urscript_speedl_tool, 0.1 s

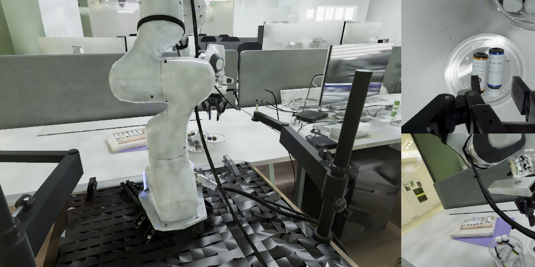R 68 401 1179, -1 100 -2, -95 0 30, 32. Camera 525, 0 38 93, 100 0 0

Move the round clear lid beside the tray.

speedl(in_tool([-0.019, -0.012, 0.012, 0.01, -0.01, 0.05]), a=5)
rq_move(157)
